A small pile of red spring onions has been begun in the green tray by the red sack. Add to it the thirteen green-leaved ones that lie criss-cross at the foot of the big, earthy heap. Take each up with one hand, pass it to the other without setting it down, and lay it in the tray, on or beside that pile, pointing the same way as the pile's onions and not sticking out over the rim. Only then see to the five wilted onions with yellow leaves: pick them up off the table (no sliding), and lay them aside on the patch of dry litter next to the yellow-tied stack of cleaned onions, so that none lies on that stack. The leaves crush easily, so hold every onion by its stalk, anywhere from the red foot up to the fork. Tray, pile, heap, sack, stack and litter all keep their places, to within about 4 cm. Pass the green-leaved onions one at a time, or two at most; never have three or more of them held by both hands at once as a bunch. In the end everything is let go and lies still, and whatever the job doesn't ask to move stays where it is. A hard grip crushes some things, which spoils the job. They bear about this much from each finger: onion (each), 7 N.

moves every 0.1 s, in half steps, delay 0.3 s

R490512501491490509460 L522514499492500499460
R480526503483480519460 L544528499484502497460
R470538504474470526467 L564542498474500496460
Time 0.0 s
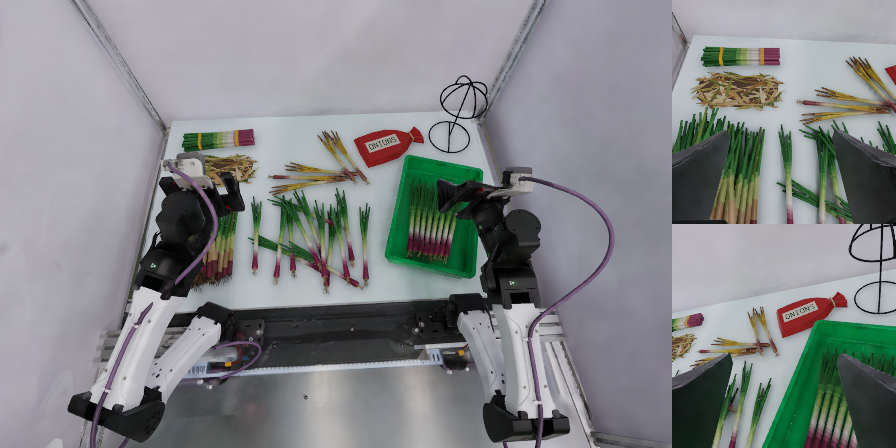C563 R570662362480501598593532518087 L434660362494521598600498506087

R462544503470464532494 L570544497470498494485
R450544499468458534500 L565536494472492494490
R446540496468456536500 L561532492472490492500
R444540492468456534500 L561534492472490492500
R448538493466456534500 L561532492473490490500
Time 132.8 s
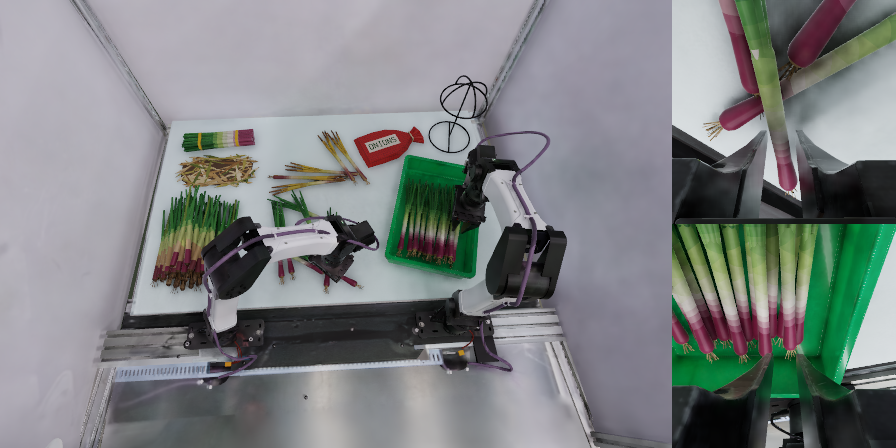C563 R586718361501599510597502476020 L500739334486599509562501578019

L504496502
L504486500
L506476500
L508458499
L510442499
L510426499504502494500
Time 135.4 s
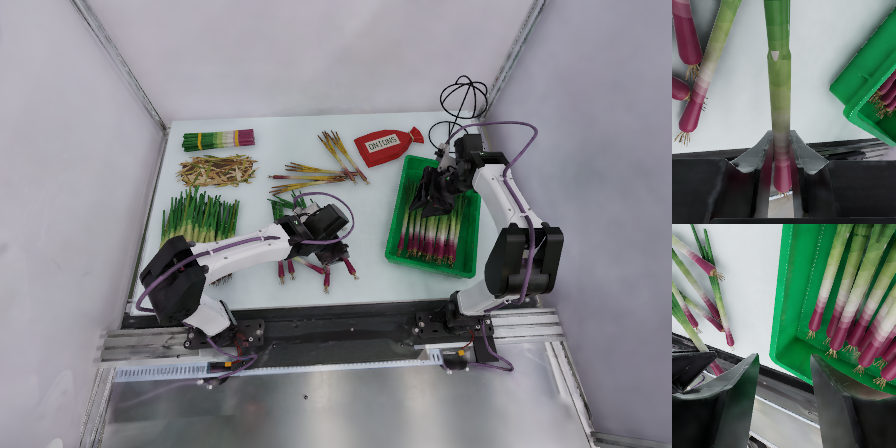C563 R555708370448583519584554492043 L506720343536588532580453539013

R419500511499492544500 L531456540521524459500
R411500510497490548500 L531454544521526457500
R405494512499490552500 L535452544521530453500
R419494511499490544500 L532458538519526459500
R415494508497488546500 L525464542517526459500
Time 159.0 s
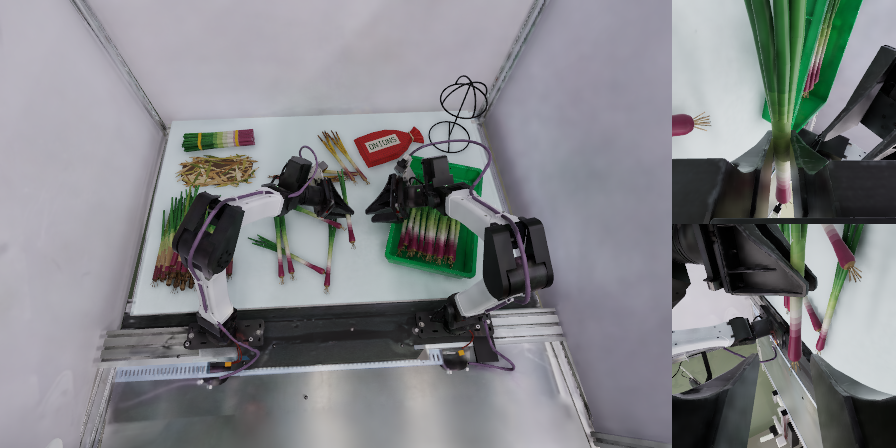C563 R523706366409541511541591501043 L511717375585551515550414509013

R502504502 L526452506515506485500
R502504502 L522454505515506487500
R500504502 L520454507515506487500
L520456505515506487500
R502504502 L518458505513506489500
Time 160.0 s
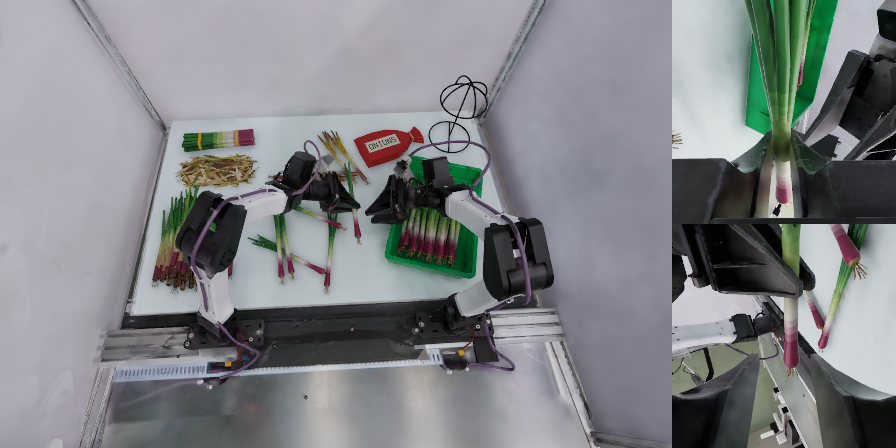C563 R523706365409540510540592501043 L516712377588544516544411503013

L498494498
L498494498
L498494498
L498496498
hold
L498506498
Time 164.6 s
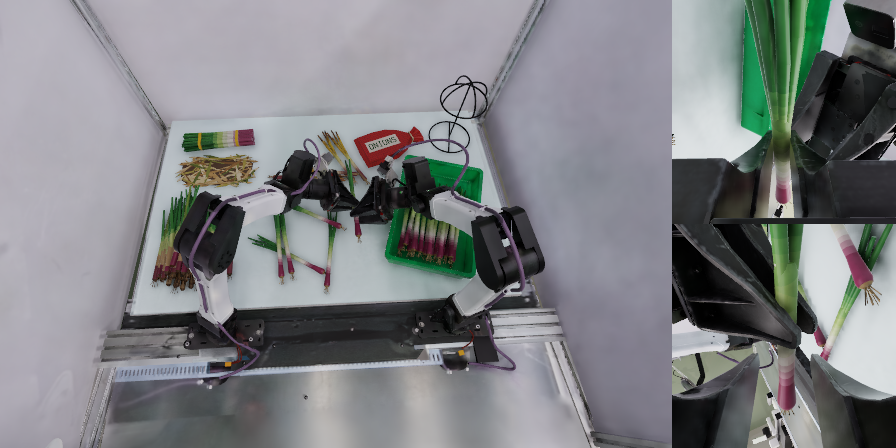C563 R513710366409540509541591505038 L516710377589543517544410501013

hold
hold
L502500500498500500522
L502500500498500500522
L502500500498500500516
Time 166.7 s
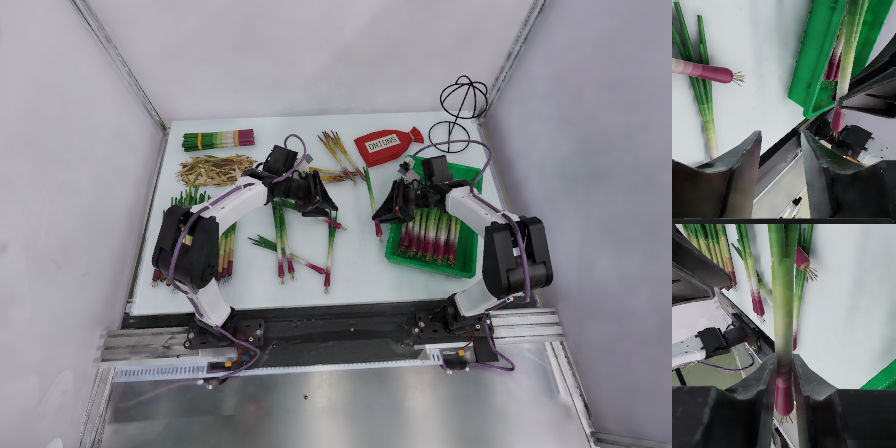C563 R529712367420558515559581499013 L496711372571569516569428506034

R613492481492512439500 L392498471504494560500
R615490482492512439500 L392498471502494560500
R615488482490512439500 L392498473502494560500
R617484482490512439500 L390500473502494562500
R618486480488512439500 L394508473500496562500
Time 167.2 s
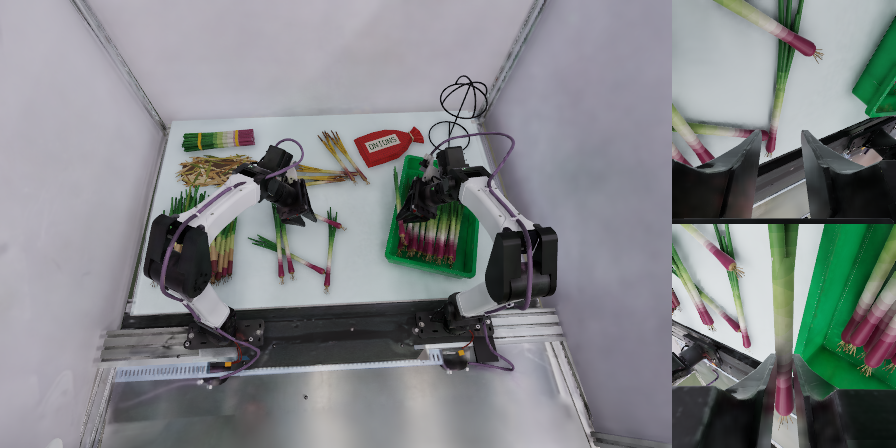C563 R547713366445581518581558490013 L481715366543589516589455509034

R618492480486512439500 L399516475500496562500
R612512477482512439500 L417536480501496550500
R604530479480512441500 L431556483501496540500
R577526483483508455500 L451550483500500528500
R559534486488506467500 L468532492503500520500
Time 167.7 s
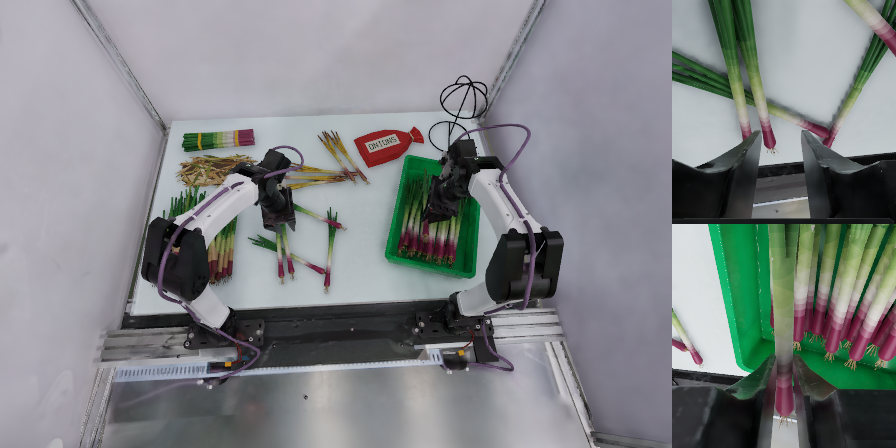C563 R565713366475595518594528480013 L465719362512598514598486513034

R543538485491504477500 L484508505505502512500
R535546484491502481500 L490504505505502508500
R529540488493502486500 L490504501503502508500
R524532496497502490500 L490504499501502508500
R520526497499502492500 L492504497502502506500
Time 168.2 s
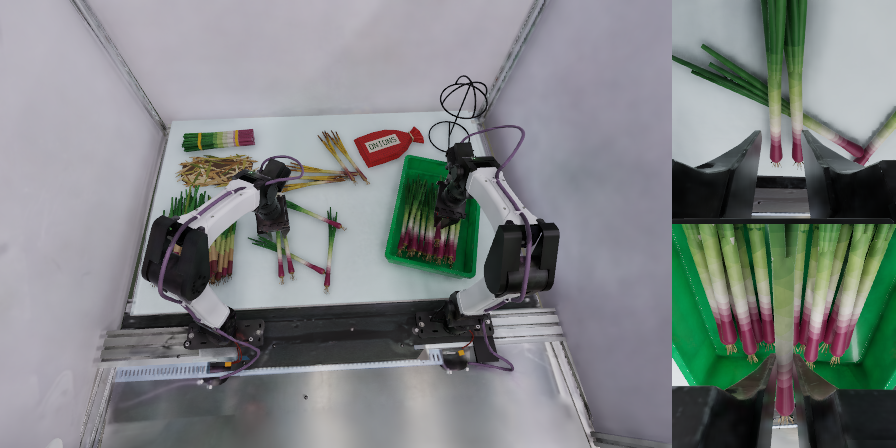C563 R574719364495599512597508476013 L459725360500599514599498515034

R518524497499502492500 L494504496
R518524495498502494500 L496502494
R516518495496500494500
R516516495496500494500
R514516495496500494500
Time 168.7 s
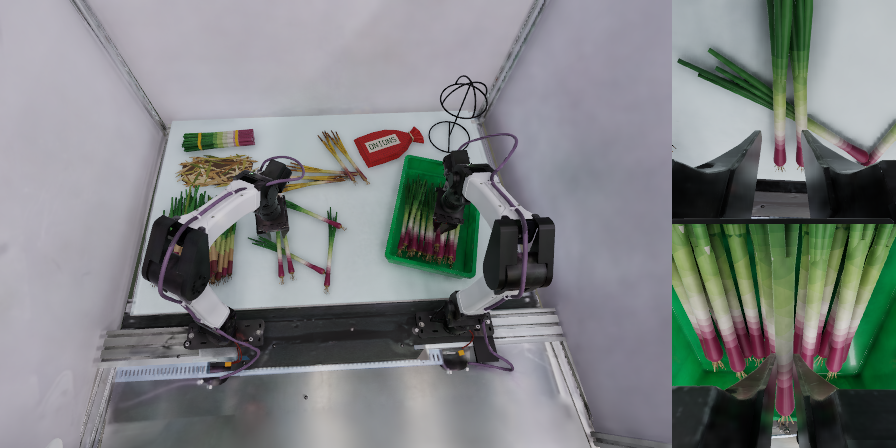C563 R575726364498599511597505475013 L458725360497599515599500515034

R514516493496500494500
R515516491496500494500
R515510491496500494500
R515506491496500494500
R515504491496500494500
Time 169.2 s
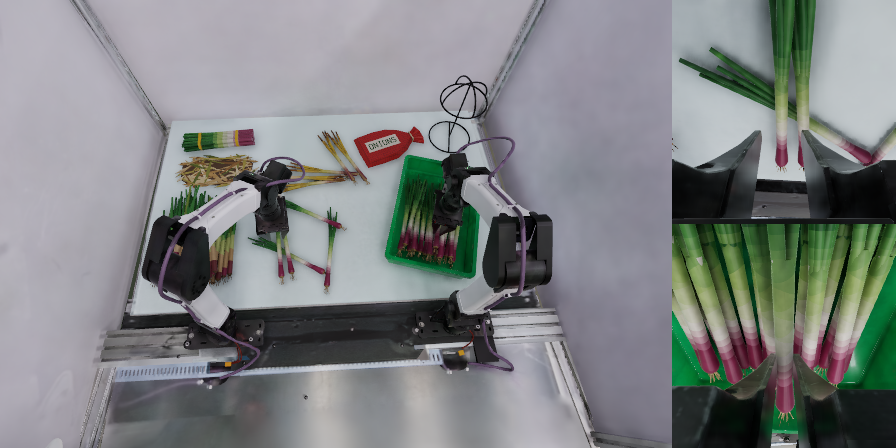C563 R575729364498599512597505475013 L458726360497599515599501514034

R515502491494500494500
R515502489494500494500
R513502489494500496500
R511500489494500496500
R509500489
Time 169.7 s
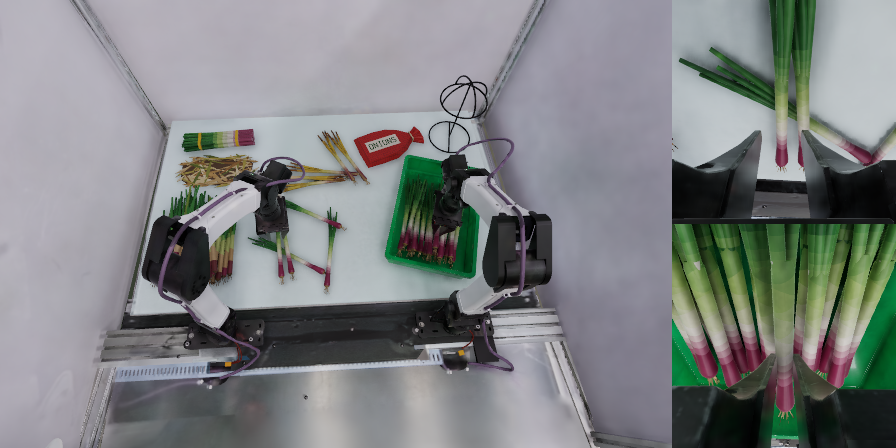C563 R576730365499599512597504475013 L458726360497599515599501514034

R505500490
R503500490
R501500492
R500498496
hold
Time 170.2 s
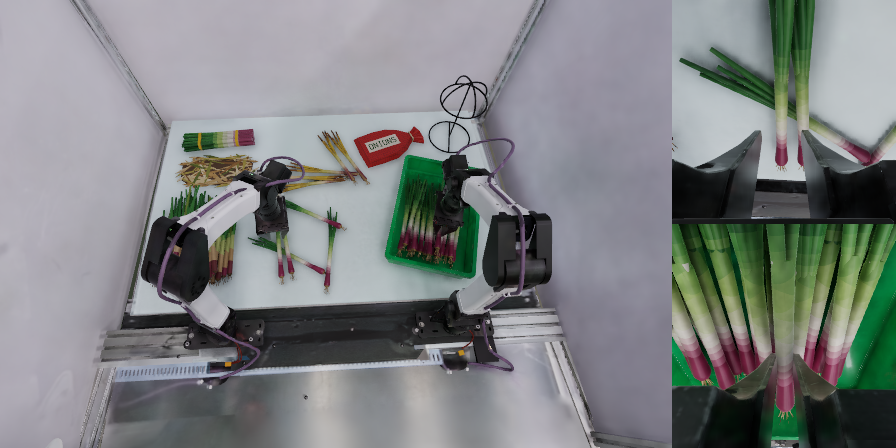C563 R577730364501599512597502475013 L458725360497599515599501514034

hold
hold
R500498504
R500498504
R500498504
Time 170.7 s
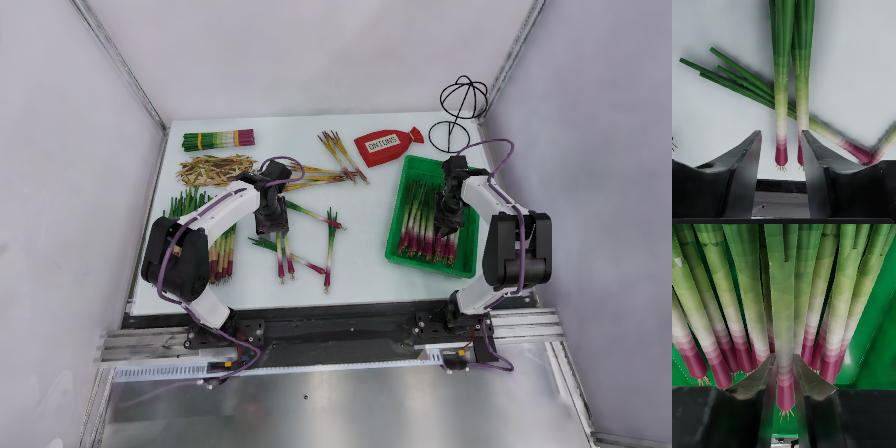C563 R577730363501600510597502475013 L458725360497599515599501514034

R498498504
R498498504
R500498504
R500498504
R500498504
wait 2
R498498502502500502507 L501504488500500500490
R500498502502500502507 L502508474500502500490
R498488502502500502506 L505514448500502500493
R498478504 L510514437
R496478504 L511508457
R496466504 L509524481506496498500
R496460502 L508538503506494498500
R496458502 L506546506506494498500
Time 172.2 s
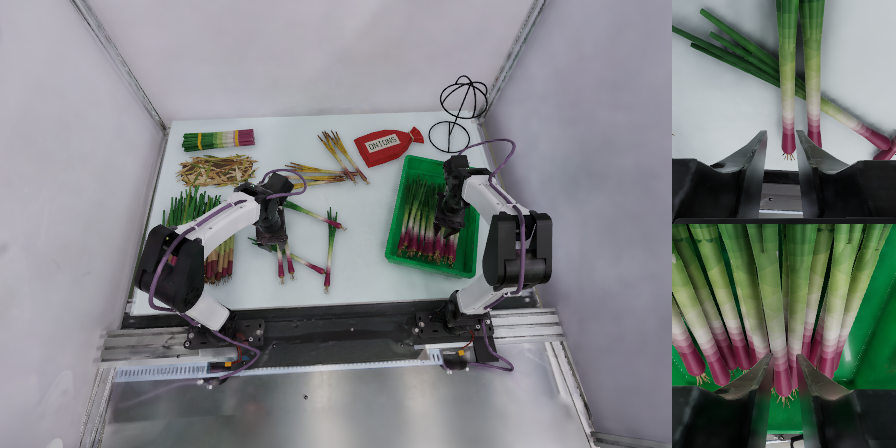C563 R578729363501600509597501475020 L458728350496599512599502510025

R496454502 L505540510506496498500
R496454500 L507530516506496498500
R496454498 L509522519506496498500
R496458500 L507522516
R496464498 L503522512
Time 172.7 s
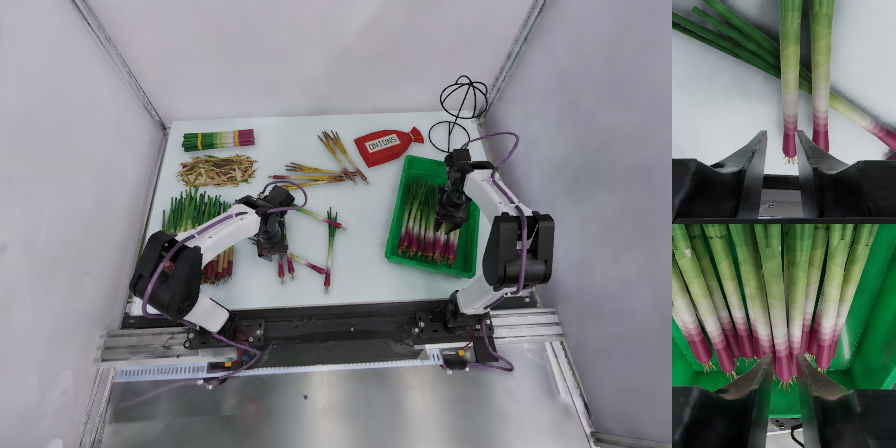C563 R578724363501600508597501475020 L458733346497599513599501511025

R496474498 L503522510
R496480498 L501522508
R496482500 L503522510
R496484502506500500500 L501524508
R496484504508500501500 L501524508
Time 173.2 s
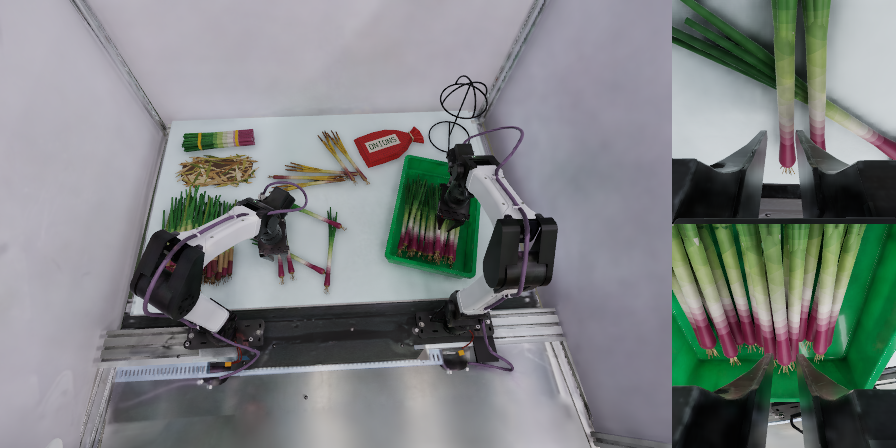C563 R578720363501600507597501475020 L458734347498599515599500511025

R496484506508500501500 L501524508
R496486506508500501500 L501520508
R496490506 L503516510
R496498502 L503514510
R498502502 L501512508
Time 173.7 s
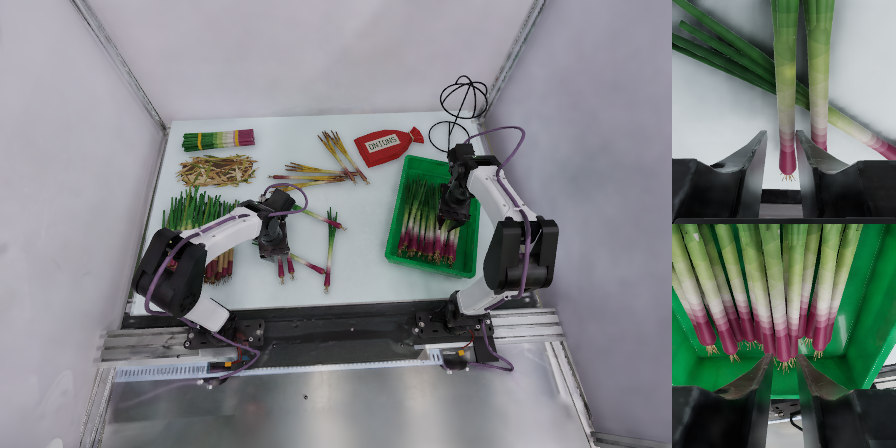C563 R578719363501600508597501475020 L458736347498599515599500511025

L501512508
L501512508
L502510506
L500506506
L500502504
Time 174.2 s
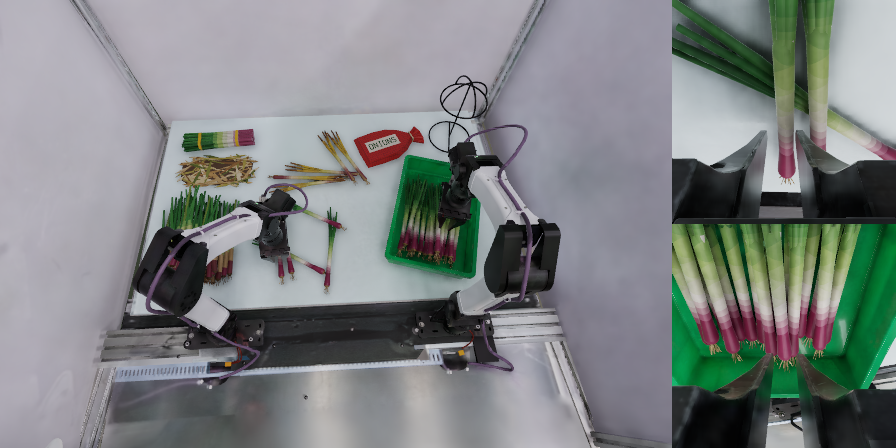C563 R578717363501599510597502475020 L459737348498599515599500511025

hold
hold
hold
hold
hold
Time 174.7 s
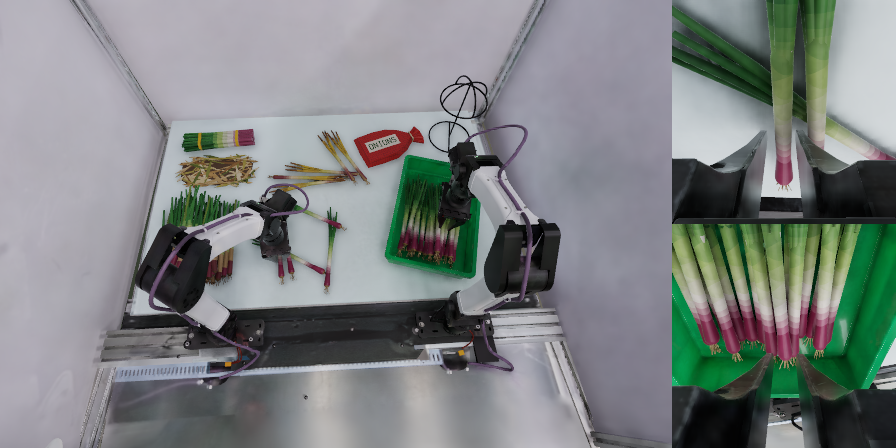C563 R578717363501599510597502474020 L459738348498599515599500513025

L500500498498500502487
L500500498498500502487
L500500500498500500490
hold
hold
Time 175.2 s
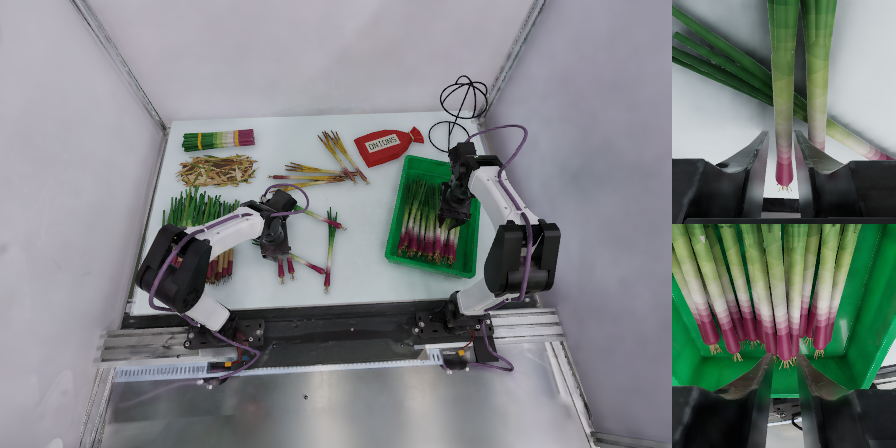C563 R578717363501599510597502474020 L459739348497599515599501513017

hold
R490480501500498504523 L500486500
R482458503501498508523 L500476498
R457452509505494522516 L500454494
R433456512508490537500 L502436496
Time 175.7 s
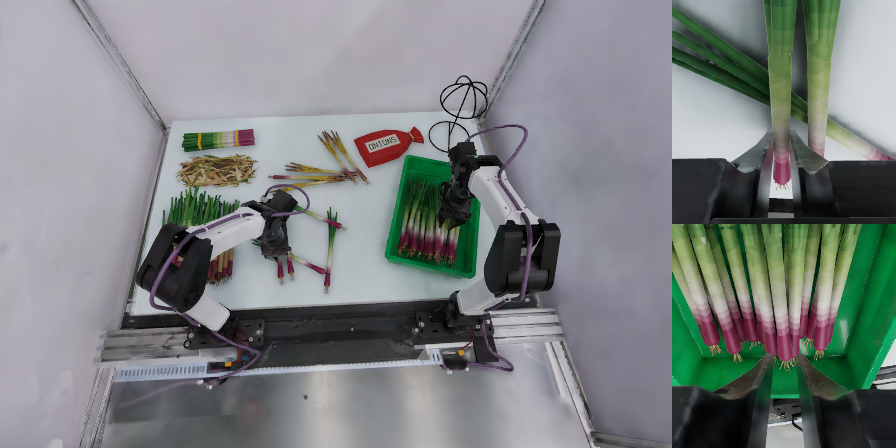C563 R578717363501599510597502474023 L459739348497599515599501512013

R413472506507486549500 L510412497505502488500
R402478503506484555500 L518398493507502478500
R397478511510484559500 L538402497508504464500
R395478517512484561500 L556414500505504454500
R393480519512484563500 L577438511504506446500
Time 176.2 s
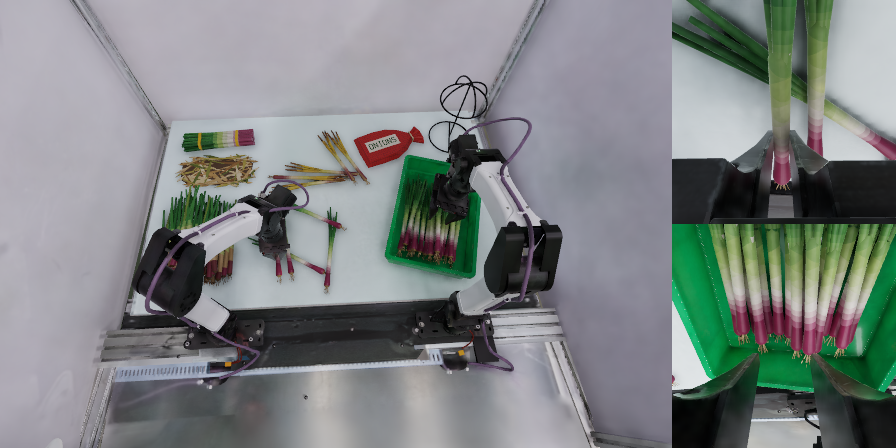C563 R571712366488598514596515477042 L459731348498599514599501512013

R391482517510484565500 L591454522504506440500
R391486515508484565500 L600464531506506436500
R391488517508482567500 L610464541510506433500
R391488517506482567500 L615466546511506431500
R391486517504482566500 L615470548511506431500
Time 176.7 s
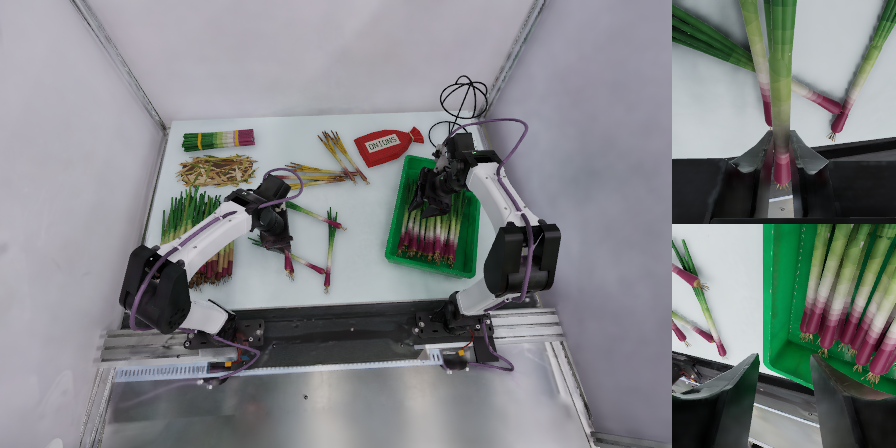C563 R555710370457588519588546487042 L468720348521596516597477510013

R393482517504482566500 L615474544509506430500
R393478517503482568500 L613472542509506430500
R395478517503480568500 L615466542509506428500
R397474515503480568500 L617460544511506427500
R425476511502484554500 L611456541511508429500
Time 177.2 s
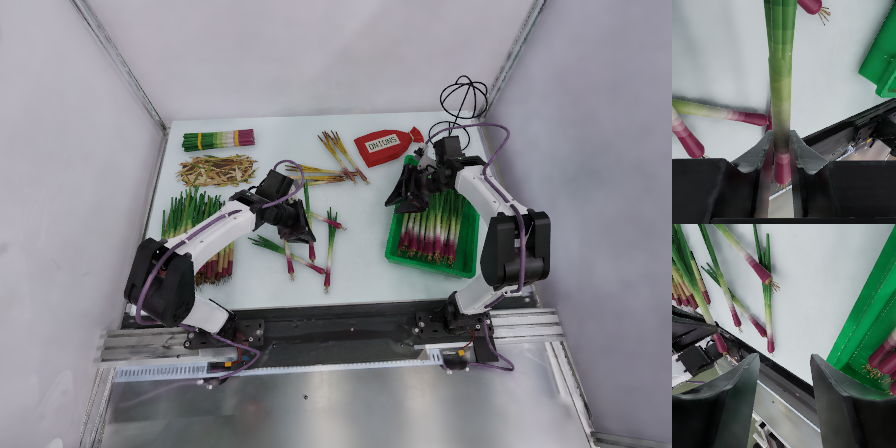C563 R538709374429568517569573494042 L486717354552583519584446508013

R454476503503488538500 L604454535512510435500
R476476498504492524500 L592450528514510441500
R486482493503492516500 L567452516513510455500
R491488489501492512500 L555454512512508465500
R493492486499492510500 L548458507510508473500
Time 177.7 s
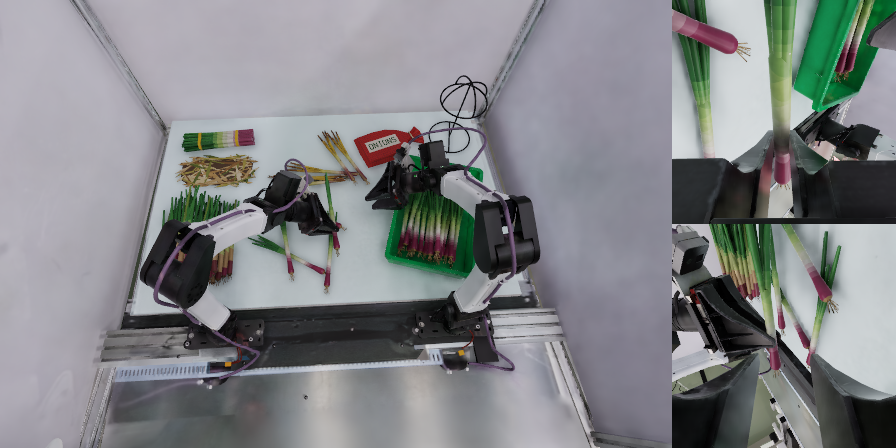C563 R524709378412547513547588498042 L501717362575562521562422508013

R495496488499494508500 L544466507510508477500
R497498490498496506500 L542470505507508480500
R498500494 L538468507509508483500
L538462509511508483500
L537458510513508483500
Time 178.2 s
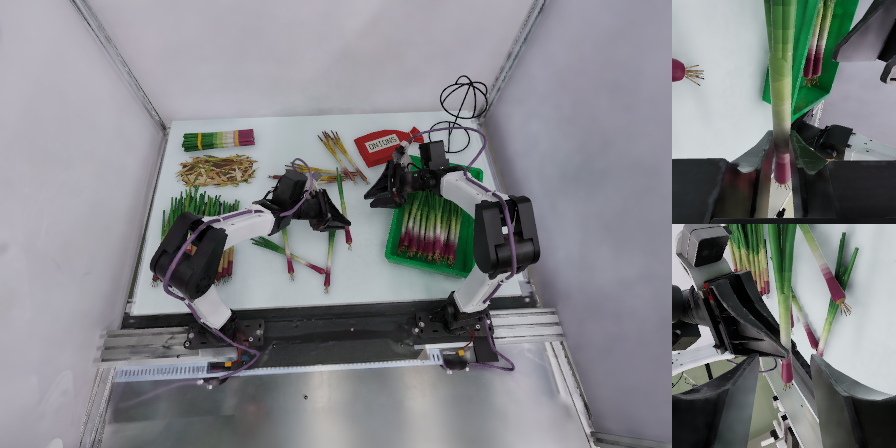C563 R523707377410542511542591500042 L509715364583552521551415507013

L539456513513508481500
L533460510513508483500
L528462508513508485500
L522462505513508487500
L520462505511508487500
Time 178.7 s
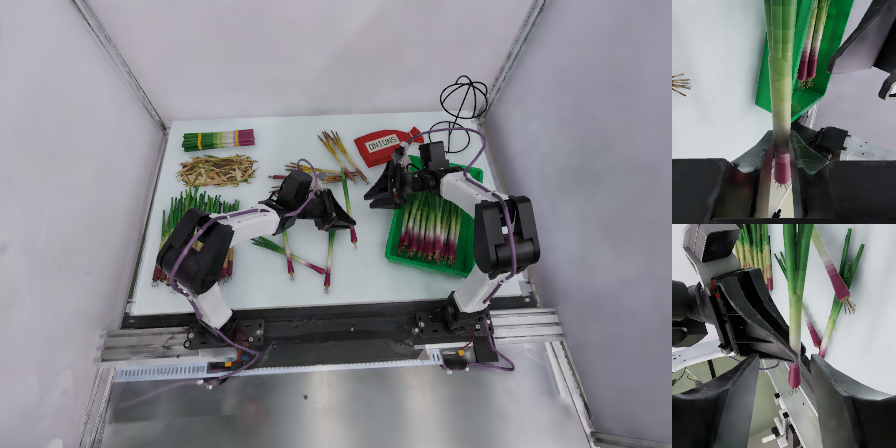C563 R523706377409540511540591500042 L512715365584550521549413508013

L520462505511508487500
L518464503511508487500
L516468503511506489500
L510478501509506493500
L506488498504504494500
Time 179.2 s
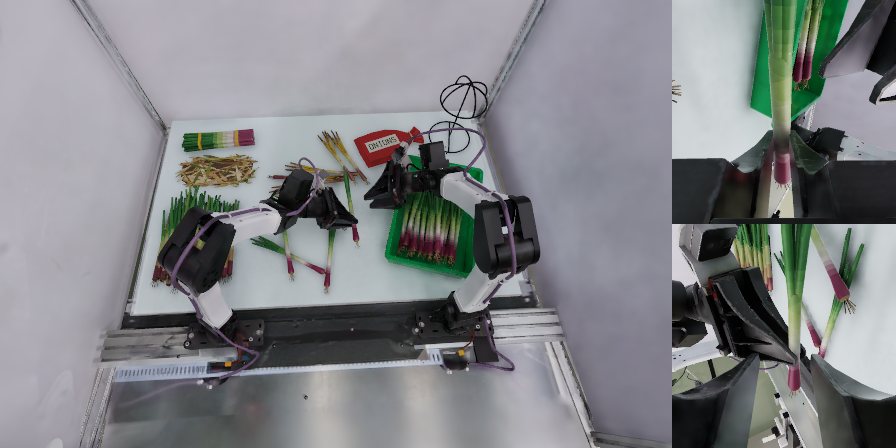C563 R523707377409540510540591500042 L514713366585548521547412506013

L502492500
hold
hold
L498504500
L498504500
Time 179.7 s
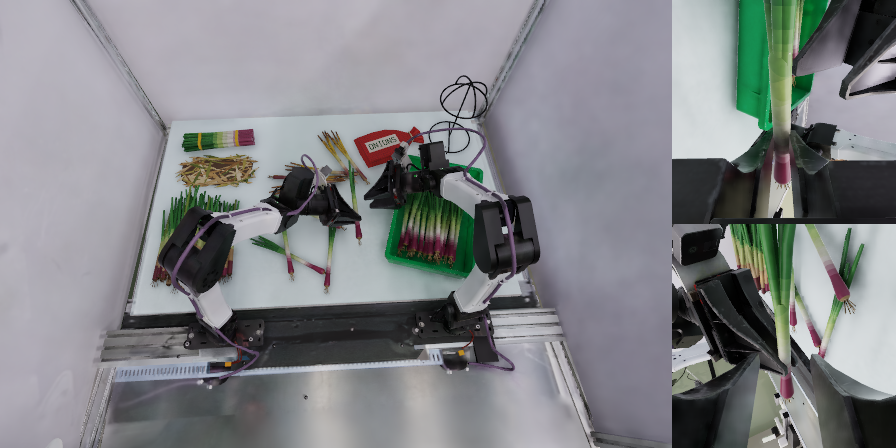C563 R523707377409540510540591500042 L516710366588542520543410501013

L498504500
L498504500
L498504500
L498504500
L498504500
L498504500
L498504500
L498504500
L498504500
L498504500
L498504500
L498504500
R484504499502496500500 L498504500
R472508496504494500500 L498504500
R470508498504494500500 L498504500
R468508500506496500500 L498504500
R474506506506500500500
R473506508506500500500
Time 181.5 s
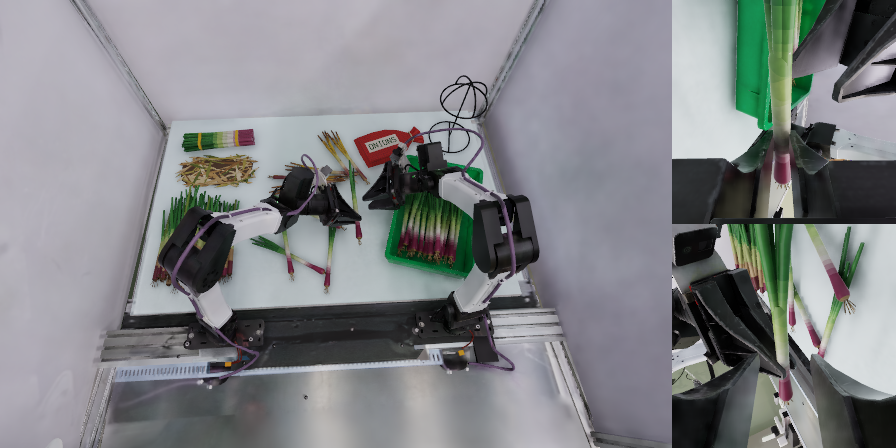C563 R521708376409541509541591500042 L516709366588542520543410501013

R475506508506500502500
R475506508506500502500
R477504509506500502500
R477504509506500502500
R479502509506500502500
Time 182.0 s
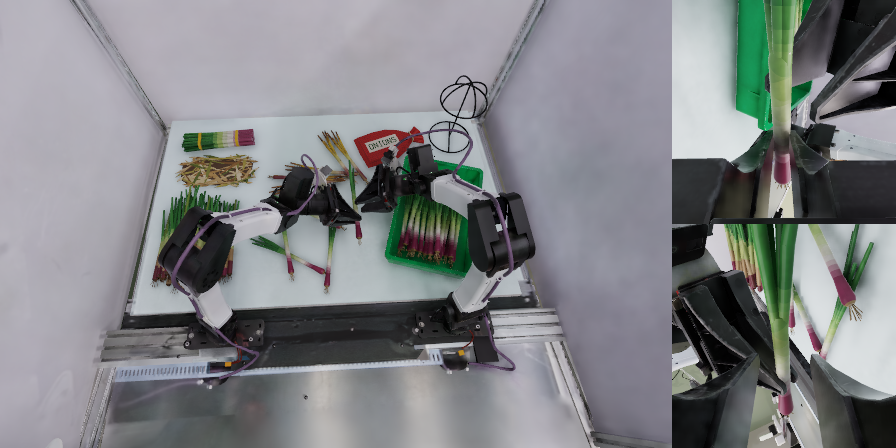C563 R516710375409541507542591501042 L516710366588542520543410501013

R486500507506500502500
R491498507506500502500
R493496508506500502500
R495496508506500500500
R495496508
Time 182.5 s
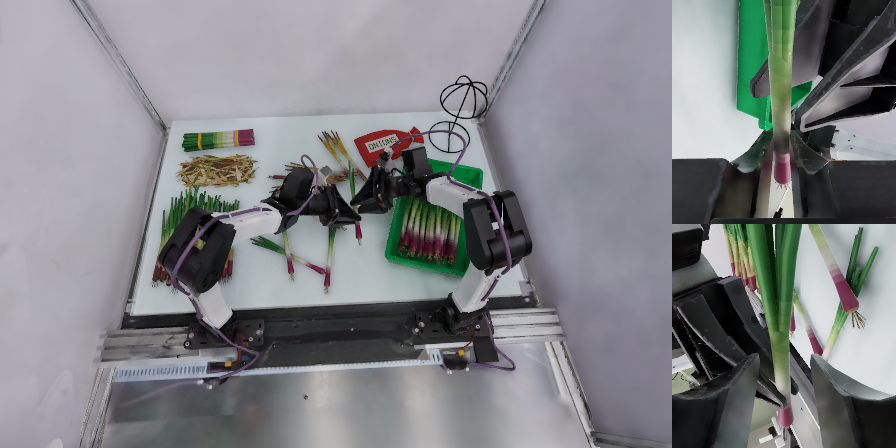C563 R514711375409541507541591501042 L516710366588542520543410501013

R496496506
R496496504
R498496504
R498496504
hold
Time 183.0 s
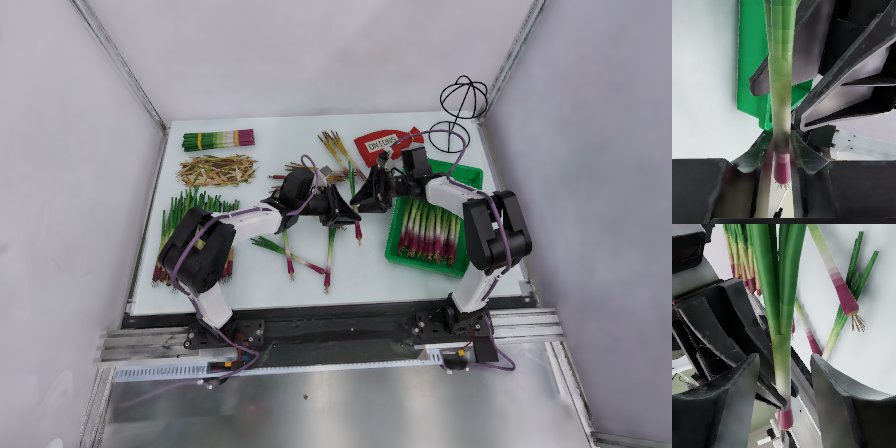C563 R513711376409541508541591503042 L516710366588543520543410501013

hold
hold
hold
hold
hold
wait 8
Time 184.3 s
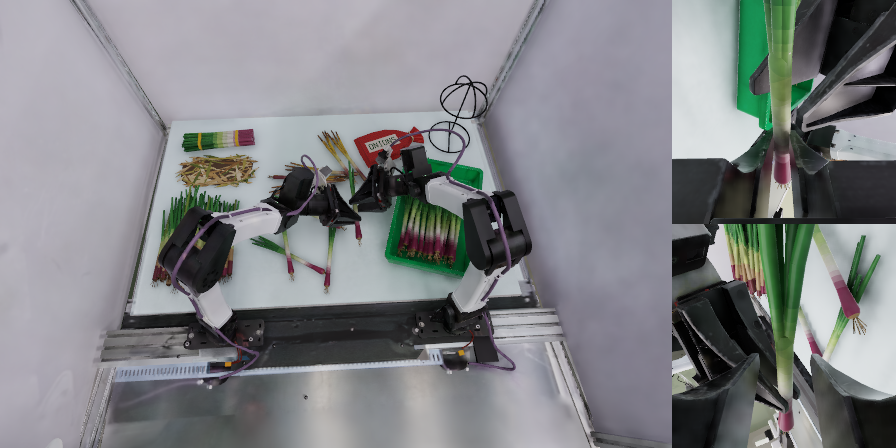C563 R513711376409541508541591504042 L516710366588543520543410501013

R500502498500500500469
R500502498500500500469
R500500500500500500478
R500500498
hold
hold
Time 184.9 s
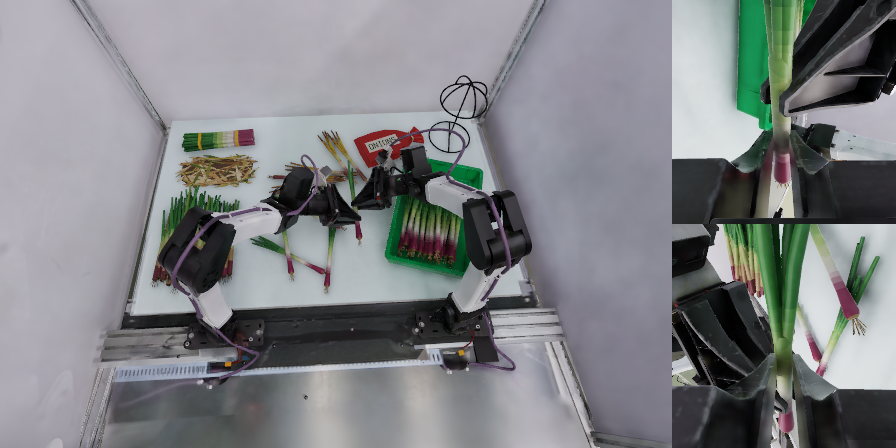C563 R513711376409541509541591504013 L516710366588543520543410501013

L500500500500500502522
L500500500500500502522
L500500500500500500516
hold
L502496502
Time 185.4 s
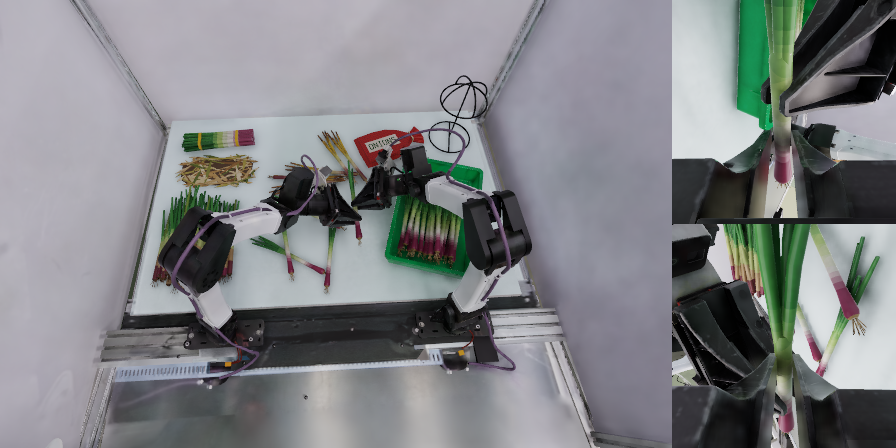C563 R513711376409541509541591504013 L516710366588543520543410502025

L502496502
L502496502
L478486501
L454478501
R526500500498500498500 L434478496501498516500
R552502501498502496500 L420474491502496530500
R576502501499506480500 L421478483501498542500
R590500500498510466500 L421484485501498550500
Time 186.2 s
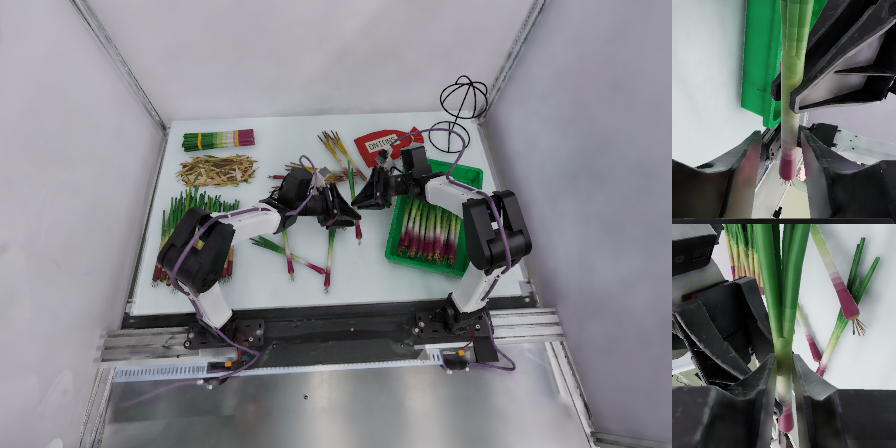C563 R513711376409541509541591504013 L513711366587545520545411504034

R592494498501512454500 L417500488498496554500
R592486496504512446500 L409514486494494560500
R599490495502512442500 L405520482492492560500
R607498493498514440500 L405514482494492560500
R609504491492514437500 L403508482494492560500
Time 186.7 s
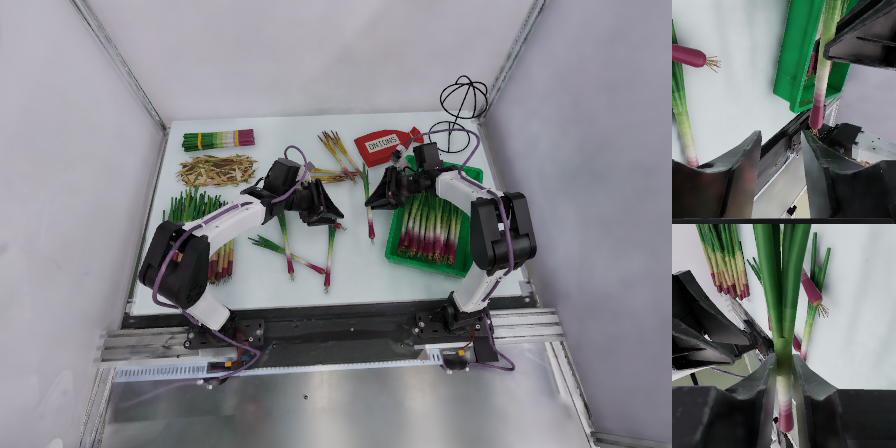C563 R524712378416553512553585499013 L500709366574563523564423505034

R611506487490514437500 L403504484494492560500
R611500487490514437500 L403500486494492560500
R613500485490514437500 L401502485492492560500
R615498486488514437500 L399508483490492559500
R617498484486514437500 L399516483488492561500
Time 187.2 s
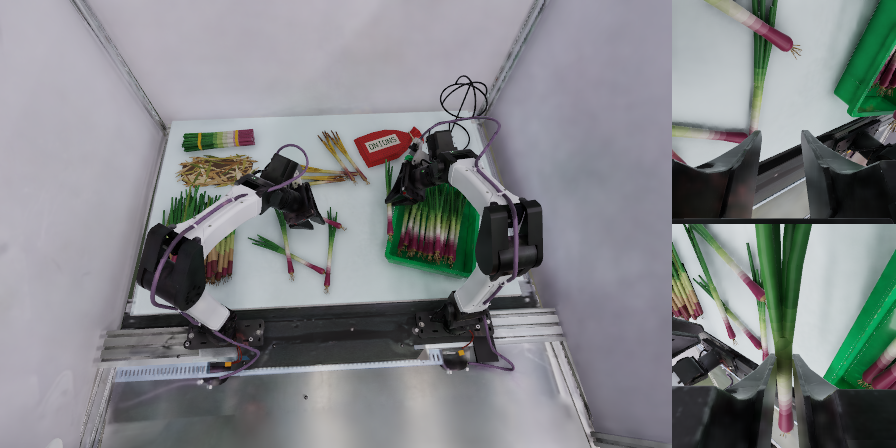C563 R540712379438576518576564493013 L486713364547585522585449512034

R617502486484514437500 L403532482486492561500
R617512484482514435500 L409542482484490563500
R609532481478514434500 L423556485487492551500
R603550481474514434500 L439564488489494541500
R583562481477512448500 L456546491494496528500
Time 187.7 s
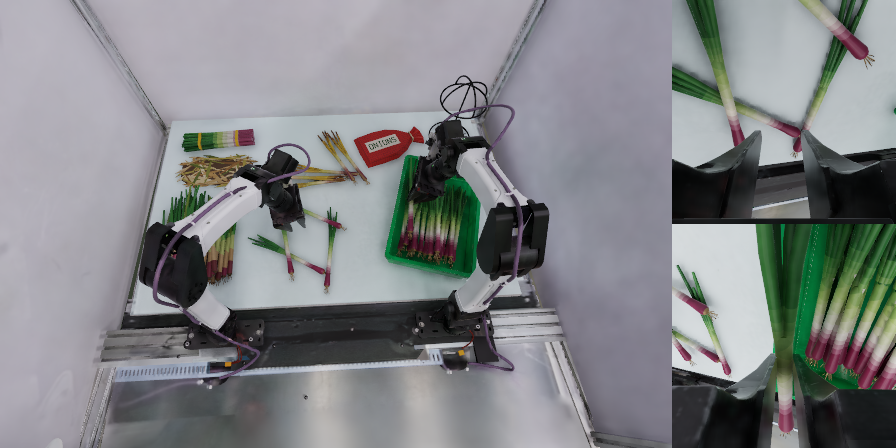C563 R556711381467592520592537484013 L472716362517597519596479518034

R563560484483508461500 L471532490497498518500
R547554485490506473500 L480514495499498510500
R535544484491506481500 L488504497499500508500
R529542486493506486500 L488502495498500506500
R523538489495504488500 L488502493498500506500
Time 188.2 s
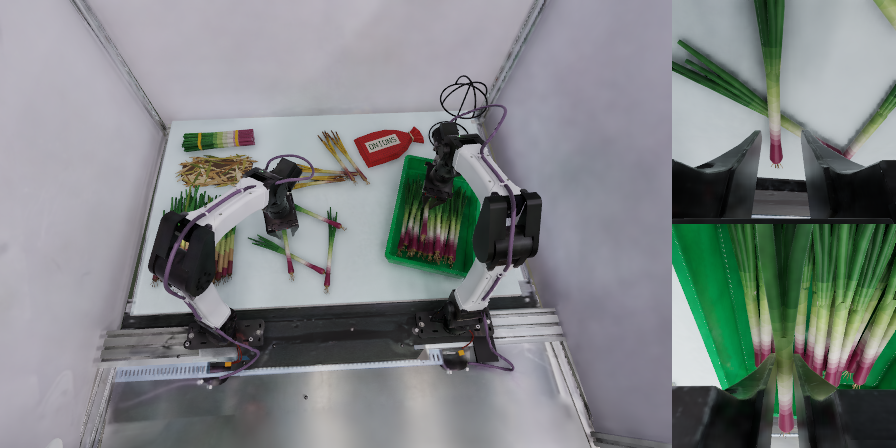C563 R567719380493599513597510477013 L464725361499599515598498521034

R521536489495504490500 L489502491498500506500
R521534487493504489500 L491502491
R521528489493504489500 L493502491
R519528487493504489500 L495502492
R519530485493504491500 L496500494
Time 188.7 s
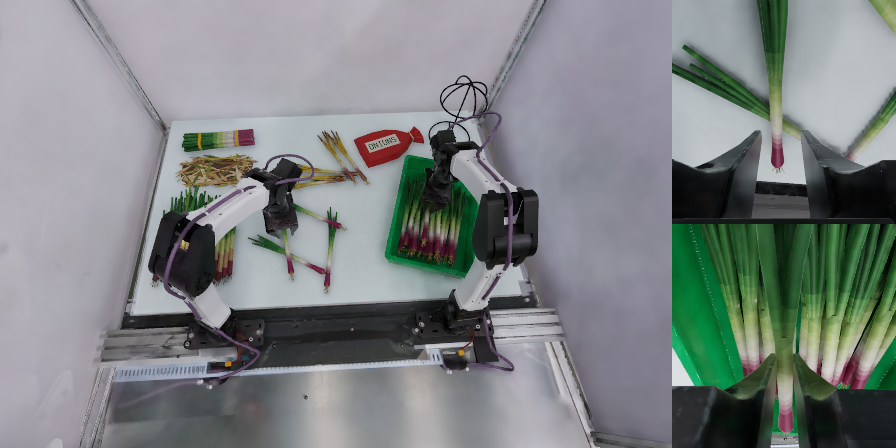C563 R569724380496599513597507477013 L464725362497599516598499521034

R519528483493504491500 L498500494
R519528483493504491500
R519522485493504491500
R517516485493504491500
R517514483491504491500
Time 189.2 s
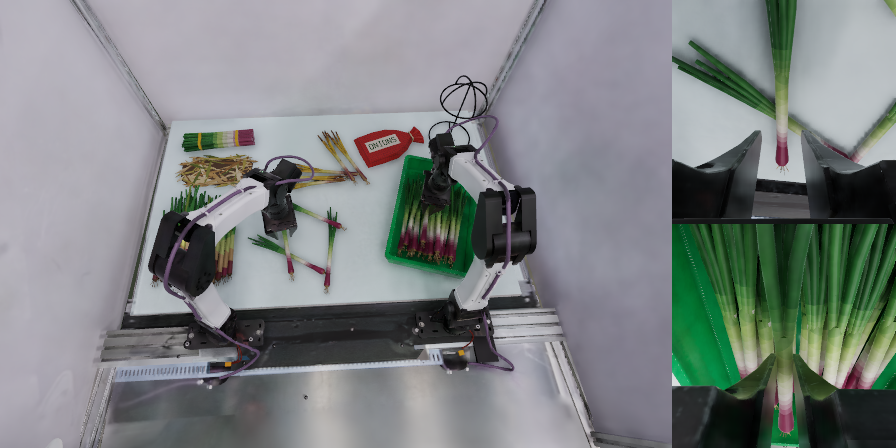C563 R569728380496599513597507477013 L463725361496599515598501521034

R519512483491504491500
R519512481491504491500
R519512481491504491500
R517510483493504491500
R513508483492504493500
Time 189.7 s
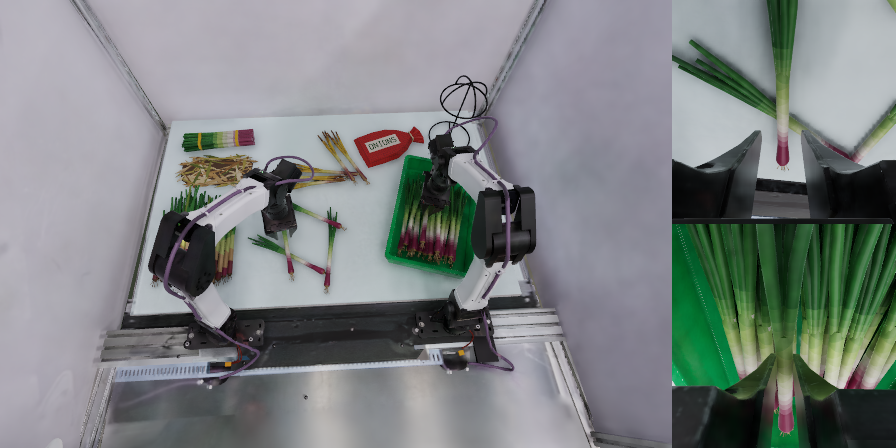C563 R569729380497599513597506477013 L463725361495599514598501521034

R511504487494502496500
R507502490
R505500492
R500500494
hold
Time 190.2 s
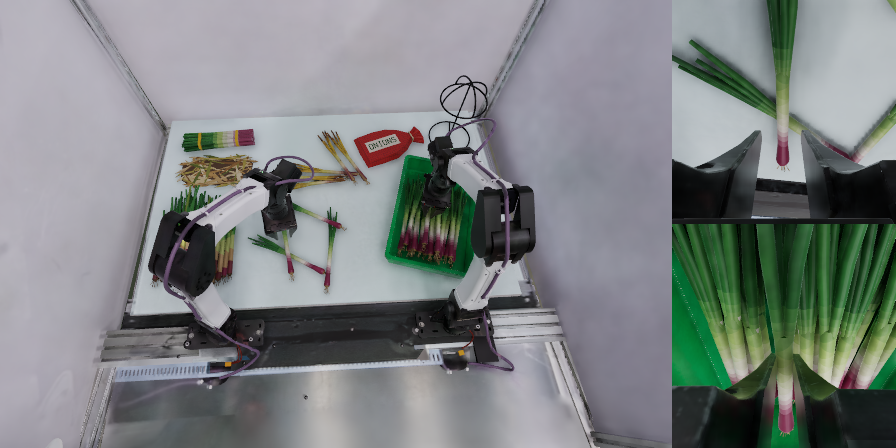C563 R571730379500599511597502475013 L463725361495599514598501521034

hold
hold
hold
hold
hold
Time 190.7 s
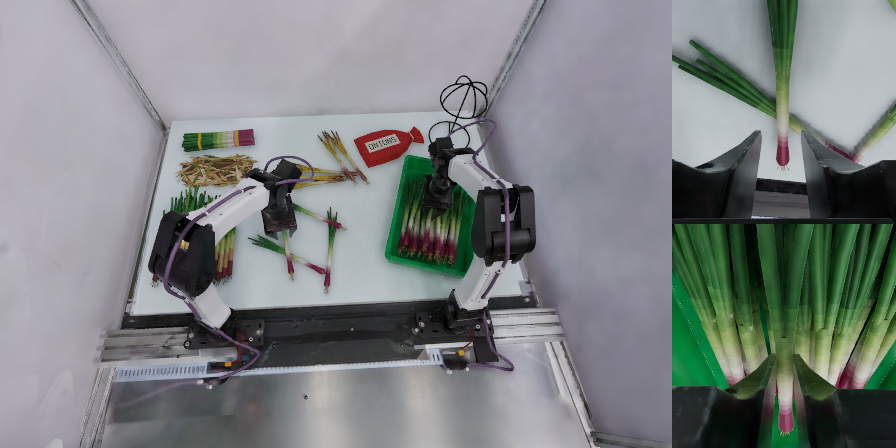C563 R571730378501600510597502475013 L463725361495599514598501521034

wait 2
R498498502500500500507 L501508508
R498498502500500500507 L499516516500502500500
R498488502500500500506 L499516516
R498478502 L499514514
R498464504 L499514510
R499452508 L499512508
R499446514506500500500 L499512508
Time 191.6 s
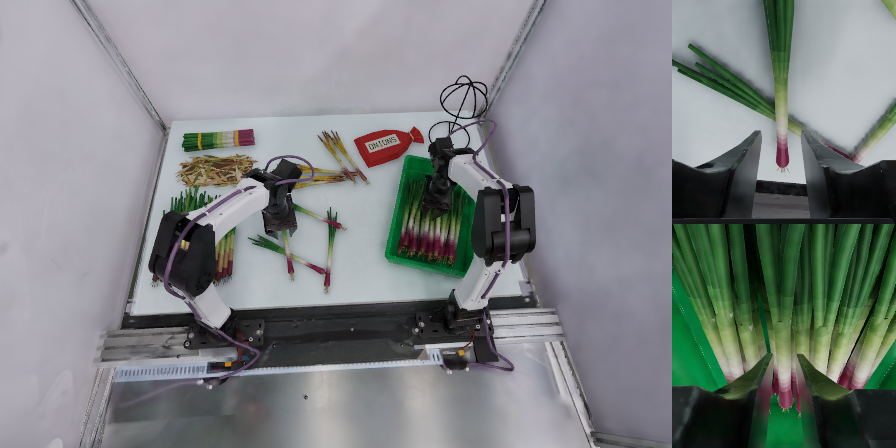C563 R572730377501600509597501475020 L463725361496599515598501520034

R497448514506500500500 L499512508
R497450510506500500500 L499512508
R497452510508500501500 L502506506
R499452512508500501500 L502500506
R499452512510500503500 L500496504
